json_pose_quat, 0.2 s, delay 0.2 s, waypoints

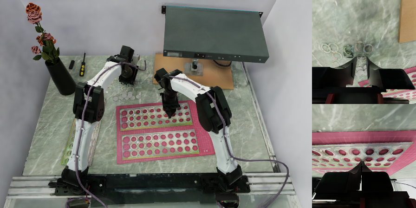R 331 -85 20, -1 0 -100, 8 -100 0, 0. L 528 123 25, 43 -15 -89, -30 -95 1, 30. Camera -170 6 949, 52 -2 -85, -2 -100 1
{"right": {"position": [0.331, -0.085, 0.020], "rotation": [0.002, 0.999, 0.042, -0.006], "gripper": 0.000}, "left": {"position": [0.528, 0.123, 0.025], "rotation": [0.042, 0.960, -0.149, 0.232], "gripper": 0.030}}

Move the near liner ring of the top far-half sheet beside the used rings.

{"right": {"position": [0.330, -0.087, 0.017], "rotation": [0.004, 0.999, 0.044, -0.007]}, "left": {"position": [0.549, 0.122, 0.045], "rotation": [0.041, 0.948, -0.153, 0.275], "gripper": 0.045}}
